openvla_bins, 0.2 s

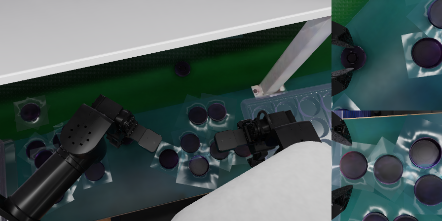R 246 113 871, 0 30 95, -23 -93 30, 79. L -128 78 882, -1 30 95, -53 81 -26, 40. Camera 888, 0 -30 -95

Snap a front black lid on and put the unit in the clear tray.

128 130 134 128 128 128 217 128 128 128 128 128 128 107
